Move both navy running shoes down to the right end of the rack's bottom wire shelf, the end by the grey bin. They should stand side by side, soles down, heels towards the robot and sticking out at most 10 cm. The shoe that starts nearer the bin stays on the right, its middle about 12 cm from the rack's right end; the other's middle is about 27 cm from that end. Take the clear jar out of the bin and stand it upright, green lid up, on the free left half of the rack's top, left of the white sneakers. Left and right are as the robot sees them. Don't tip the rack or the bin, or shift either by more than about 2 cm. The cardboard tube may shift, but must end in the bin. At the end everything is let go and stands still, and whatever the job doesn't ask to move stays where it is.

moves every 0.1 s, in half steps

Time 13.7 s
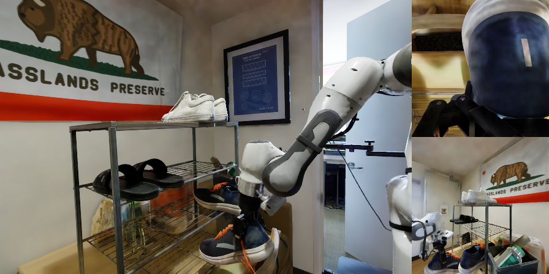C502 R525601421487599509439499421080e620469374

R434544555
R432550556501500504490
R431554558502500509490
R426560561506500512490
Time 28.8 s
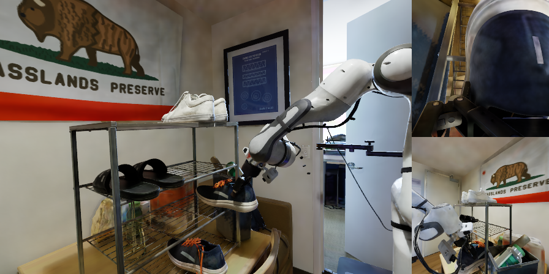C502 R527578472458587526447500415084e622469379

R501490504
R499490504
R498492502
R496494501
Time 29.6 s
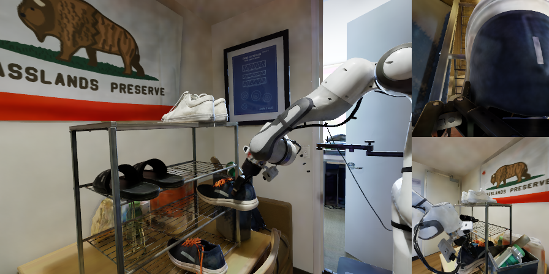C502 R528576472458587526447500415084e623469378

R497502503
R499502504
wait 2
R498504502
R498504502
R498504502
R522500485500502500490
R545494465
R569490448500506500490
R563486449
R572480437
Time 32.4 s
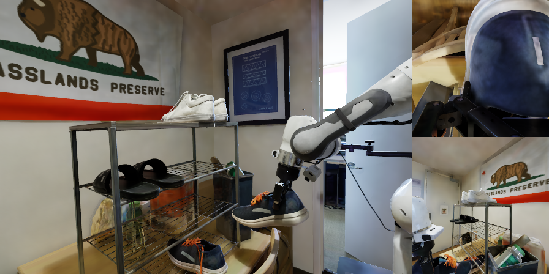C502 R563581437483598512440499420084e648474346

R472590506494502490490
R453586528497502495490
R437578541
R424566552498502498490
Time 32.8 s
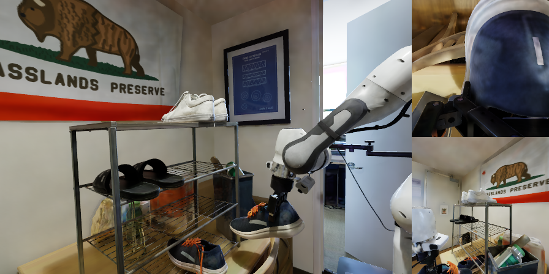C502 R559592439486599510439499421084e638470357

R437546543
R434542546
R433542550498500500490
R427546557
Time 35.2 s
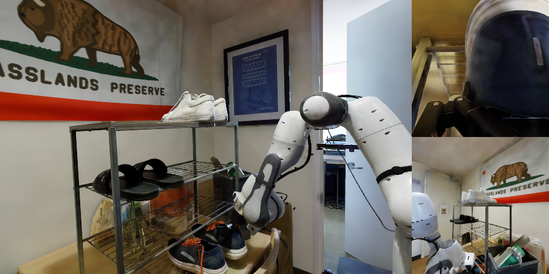C502 R515629472462588529437498422084e591490411

R485514513507496504490
R487514511507496504490
R488514509508496502490
R490514510506496501490
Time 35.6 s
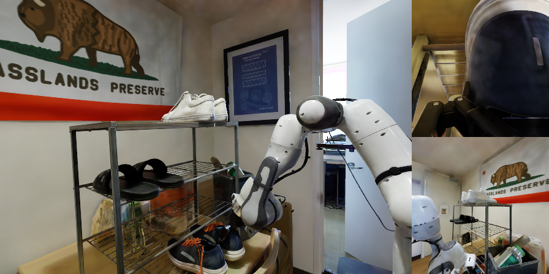C502 R513631474461587529437498423084e590493413

R490514508506496501490
R492510506506496501490
R495506503506496501490
R498506502506496501490
R498506502506496501490
R498506502506496501490
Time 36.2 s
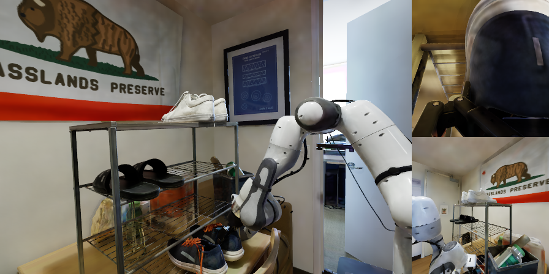C502 R513632474461587530437498423084e589494414

R498506502506496501490
R498506502506496501490
R498506500
R498506502
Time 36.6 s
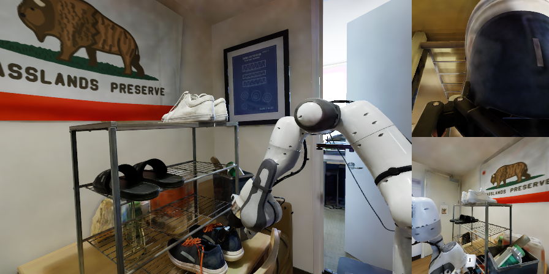C502 R512632474460586531438499422084e589494415

R498506502
R498506502
R500506502
R500506502
R500506502502500498514
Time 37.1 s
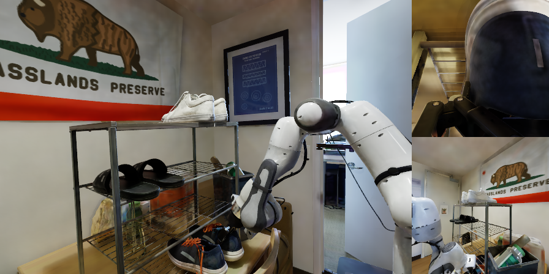C502 R512632474460586531438499422084e589495415

R500504502
R500504502
R502506500
R514494493
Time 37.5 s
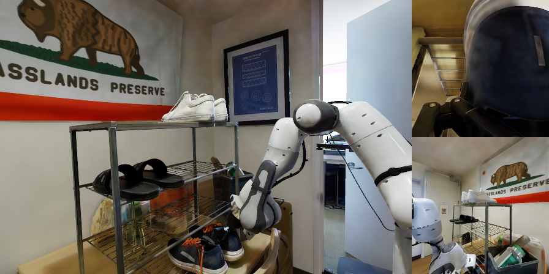C502 R511632475459585532438500421088e588495414

R522476486
R537442474
R554410461
R577374452495502495500
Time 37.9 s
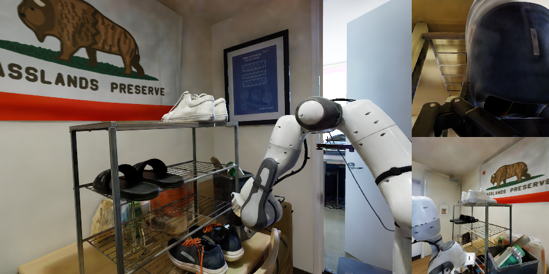C502 R512627474458585533439501421088e590492412

R595350444492504492500
R586382448490504491500
R599380455487508487500
R610382458484510482500
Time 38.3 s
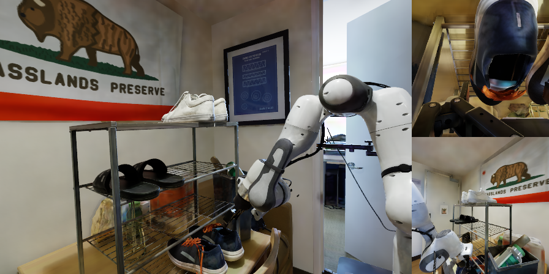C502 R520610472460586531438500422088e603479401

R621370464480512479500
R603398470486510482500
R604394468488508483500
R605394471485508484500
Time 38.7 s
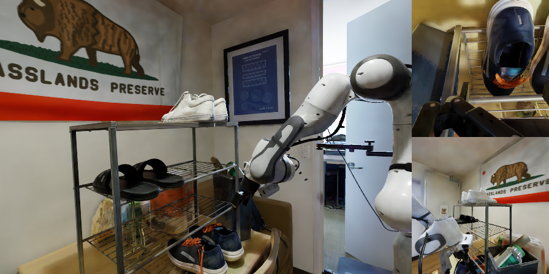C502 R531593472467590527434498425088e614471385

R613380481483510486500
R613366499483510494500
R607358514481508502500
R595362534481506512500
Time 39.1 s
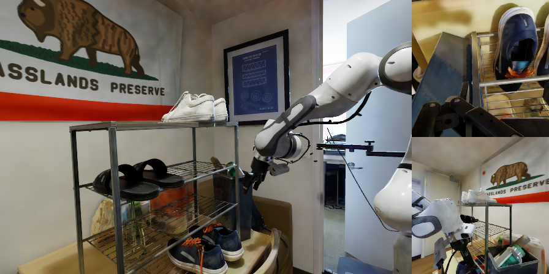C502 R545575476470593522430494429088e621469371

R581370551481506520500e526498457
R566386571484504525500e515500495
R552398586487504530500
R535420582490502526492
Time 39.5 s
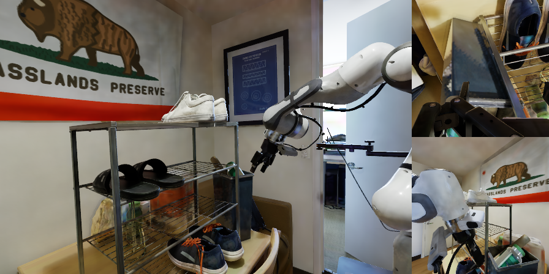C502 R555556489459589520429483432087e625468369

R521438579492500525492
R510452574493500523495
R500468551492498517500
R500470555494498517496
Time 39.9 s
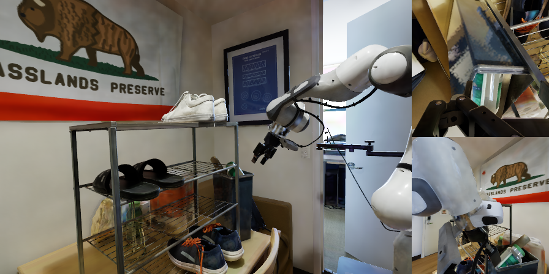C502 R558549501451584521430476433080e625469377

R499468559494498517495
R501462568495500521500
R502468556494500517500
R492470560496500518500
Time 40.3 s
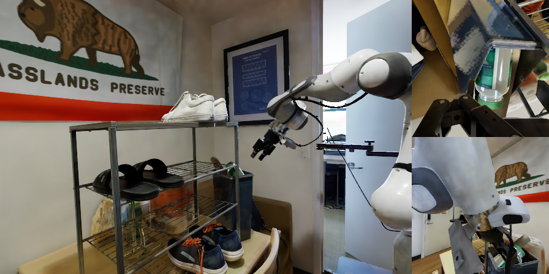C502 R559544512445580522431471434076e624470384

R479470563496498519500
R472468567495498521500
R475472556494498517500
R469480546494498515500
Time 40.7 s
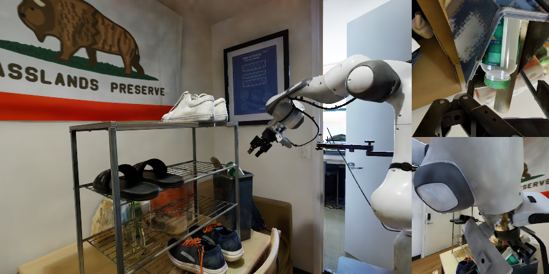C502 R556541523439576524432466435076e623472392

R463484537495496513500
R461486528495496511500
R461486520493496511500
R462488512494496509500
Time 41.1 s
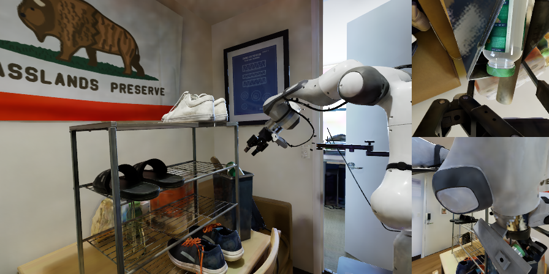C502 R553540529437573524433464435076e621474398

R466488506494496509500
R470488503494498509500
R473488502494498509500
R473488500492498508500
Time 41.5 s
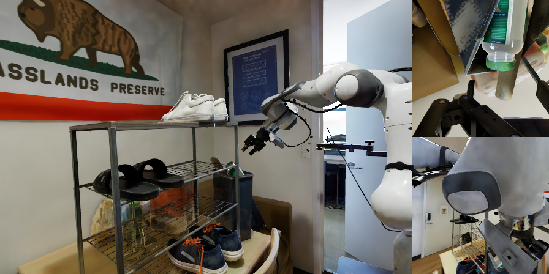C502 R550539532435572524434463434076e620475401

R473490500492498508500
R476490497492498506500
R481492492492500506500
R484492488492500506500
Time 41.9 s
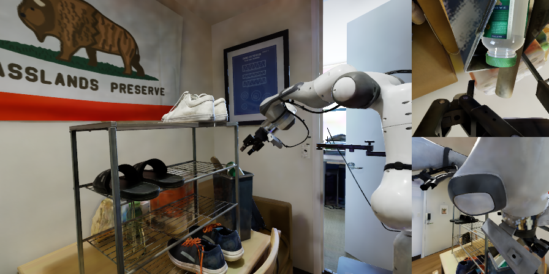C502 R548539534435572524435463434076e620476403

R487490485492500506500
R487490485492500506500
R489490483493500505500
R491492486493500505500
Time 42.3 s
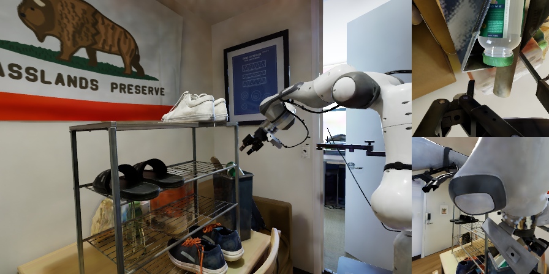C502 R547538533433571523435461435076e620476403

R496494489
R500496492
R503498495
R505498495
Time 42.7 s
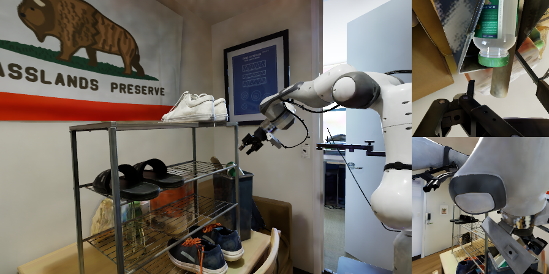C502 R546538532433571522436459435076e620476403

R505498497
R503498497
R501498496
R501498496
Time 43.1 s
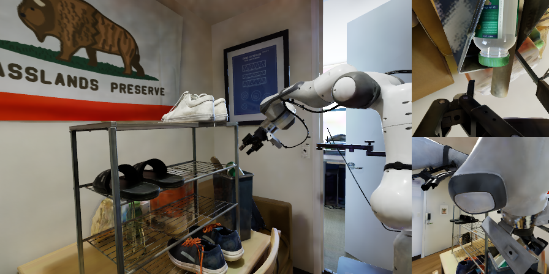C502 R547538532433571522436458436076e620476403

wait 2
R503502497
R503504497
R503504497
R502504498
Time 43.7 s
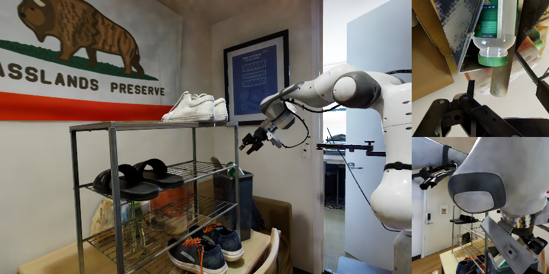C502 R547538532433571522436458436076e620476403

R500502498
hold
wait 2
R482522508502496500500
R461544516504494501500
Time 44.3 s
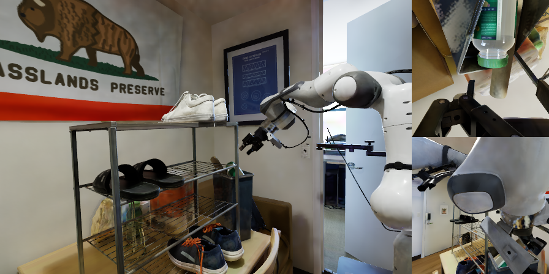C502 R546538531432571521436458435076e620476403

R456550521504492501500
R446562531506494501500
R439566541508496502500
R450550540508498502500
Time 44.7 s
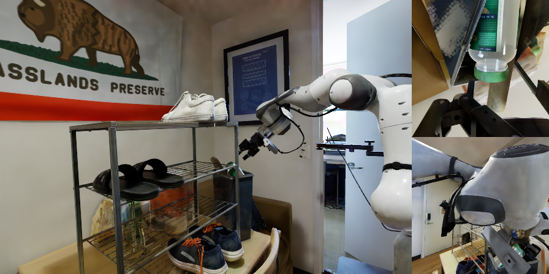C502 R540546531432570519438458434076e618478406

R449546542508498502500
R451538542506498501500
R453534543506500501500
R456532541506500499500
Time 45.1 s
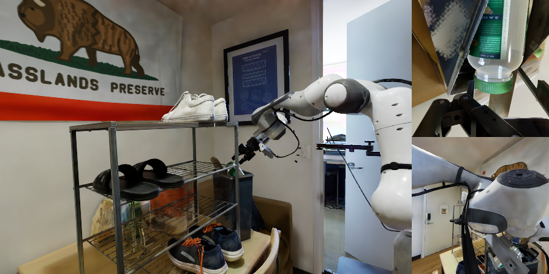C502 R535552532431570518439458433075e616480410

R458532540508500500500
R463528537506500499500
R467524536506500501500
R472522535506500501500
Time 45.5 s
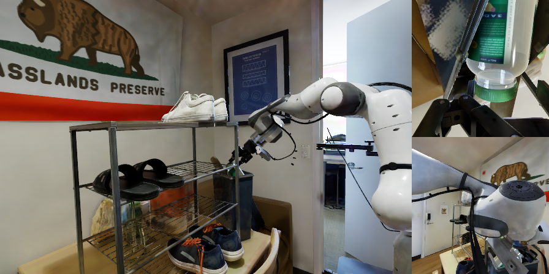C502 R532555533431570518439458433075e615482413

R474522533506502501500
R474522531506502499500
R473522529506500499500
R475516527506500501500
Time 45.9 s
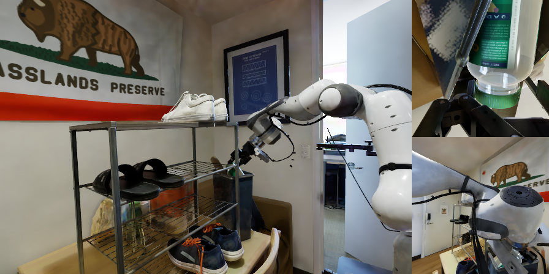C502 R530558534431570518439458433075e614483414

R479512528506500501500
R483510529508500502500
R485508527508500500500
R485508527508500500500
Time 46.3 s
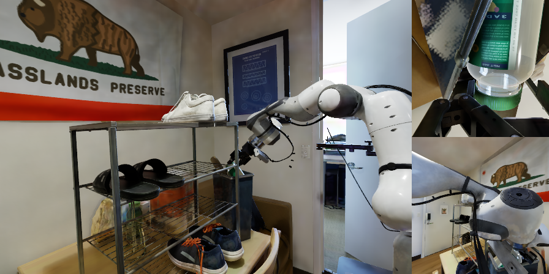C502 R530558534431570518439458433075e614483415

R485508527506500499500
R486508524
R490506516
R495504511
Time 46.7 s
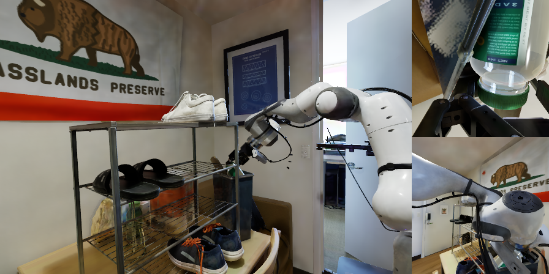C502 R527559537431570520439459432075e613485417

R501500504
R504498501
R505496497
R505498497
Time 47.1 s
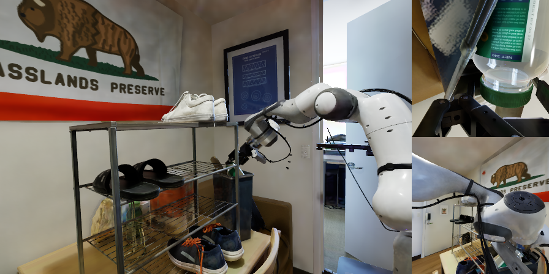C502 R527559538431570520439460432075e612485417

R503500495
R503500495
R501500494
R501500494
R501500494
R503500495
R503500495
R503498495500500500460
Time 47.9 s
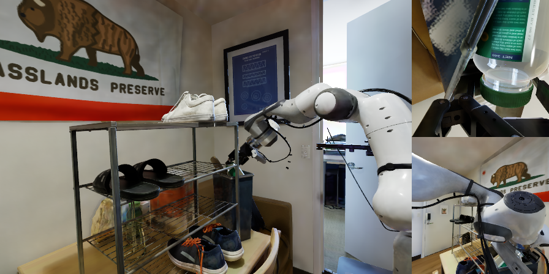C502 R527559538431570520439460432074e612485417

R503498495500500500460
R503498495500500500460
R503498495500500500460
R503478495500500500460
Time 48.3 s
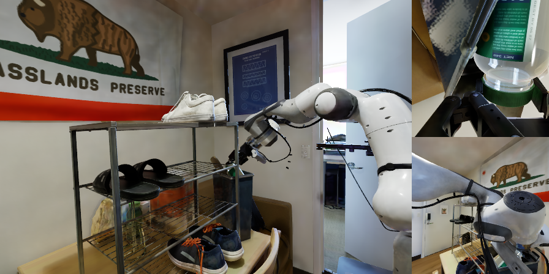C502 R527559538431570521439460432058e612485417

R503456497500500500460
R505414497498500500460
R506382499
R505358503
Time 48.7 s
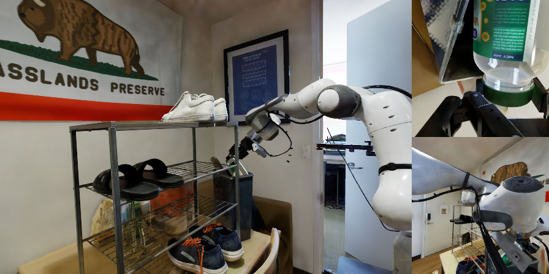C502 R528548538431569521439460431058e613483414

R503350505
R501394506
R498444508
R498486510
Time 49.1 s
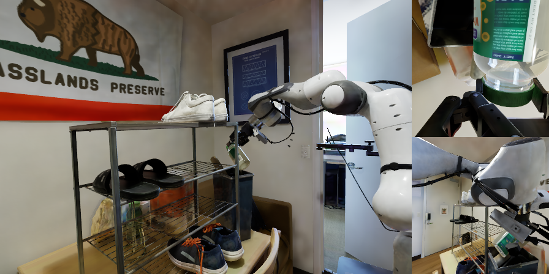C502 R529530537431569521440460431058e615481411

R495506511
R495508513
R495508513
R495506513
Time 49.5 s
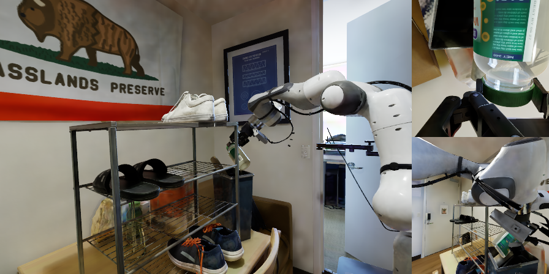C502 R529531537431570520439460432058e615481412

R493502513
R496500509
R497498505
hold
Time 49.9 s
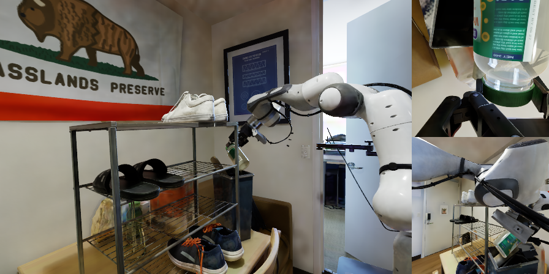C502 R528532539431570520439460432058e614482413

hold
hold
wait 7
R532464485508506502490
R562430473518512504490
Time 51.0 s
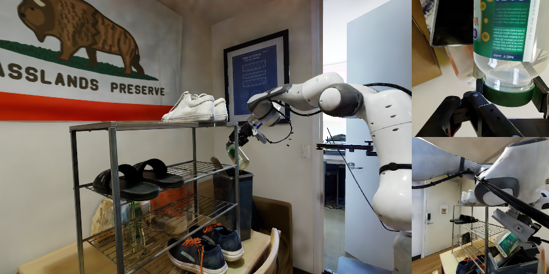C502 R529530539432570521438460432058e615481411

R589408444524516501490
R604400415527518500490
R597418397525518498490
R588440395521516497490
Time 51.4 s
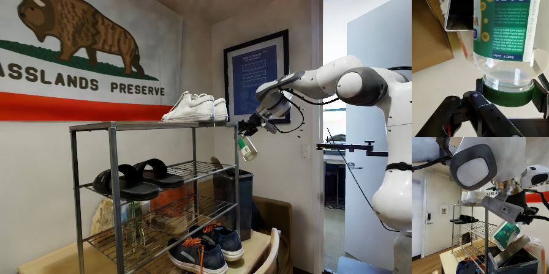C502 R541515532434567534432468434058e620474397

R577460399520514494490
R559482423515510495490
R558484427513510495490
R557480429516510493490
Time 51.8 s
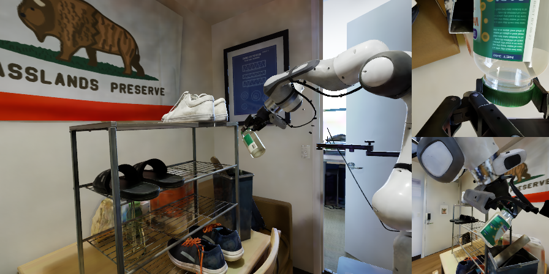C502 R549509521437566541429473435058e624469380

R563472424516512491490
R552476436516510493490
R544472426516510493490
R537470420516510493490
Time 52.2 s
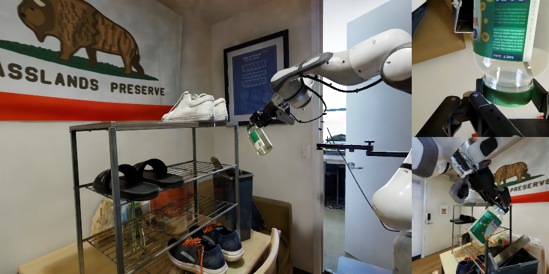C502 R555504512440565547426478436058e627468368

R532466413516510493490
R525474428513508495490
R516474424515506495490
R510474420517506496490
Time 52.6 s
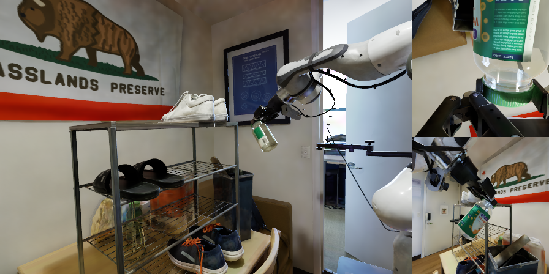C502 R557498501441563551425482436058e630470356

R503470415517504496490
R502476429515504497490
R496474427515504499490
R488474426515502499490
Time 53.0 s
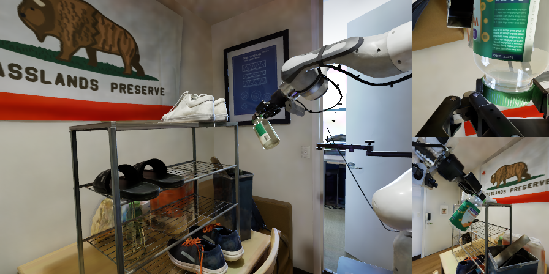C502 R556493491441560554425486435058e633472345

R480472419516500500490e523530425
R480478434514500501490e522526439
R477478431514500501490
R473478428514498503490
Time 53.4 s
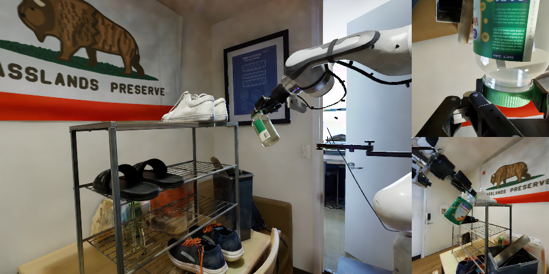C502 R552488480439557555427488433058e636476337

R468472423516498504490
R474478436514500503490
R473476432514498503490
R471476430516498504490
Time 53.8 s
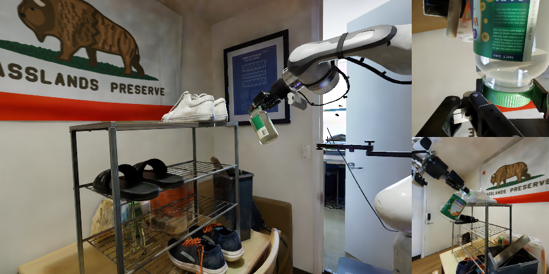C502 R547484470437553556429490430058e638479331

R467472423515498506490
R471478438513498505490
R470476434513498505490
R468474433513498507490
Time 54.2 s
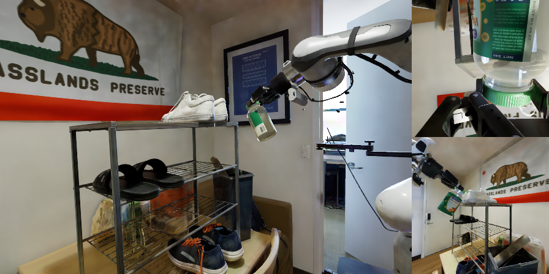C502 R543479460434550557431492428058e641483326

R462470426515496507490
R469478439513498507490e517526469
R465476437513498507490e517526471
R461476436513496507490
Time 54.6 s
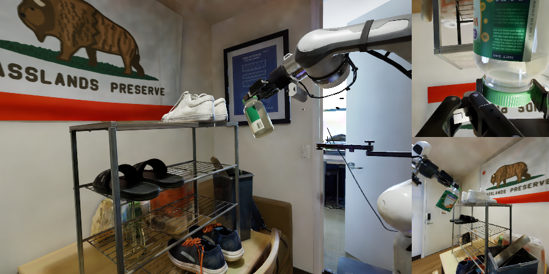C502 R537475450431546556434493425058e644486322

R455472430515496507490
R464478444513498507490
R462478444513498507490
R456476443513498507490
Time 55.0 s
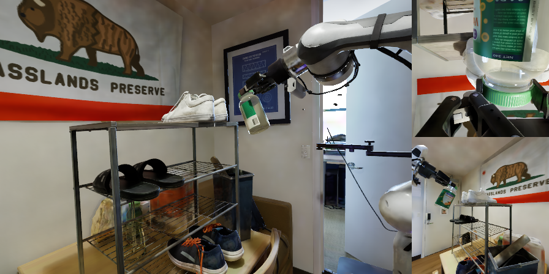C502 R531471440428541556437494423058e646488319

R447472436514496509490
R454476448512496509490
R450474448512496509490
R445470446512496511490
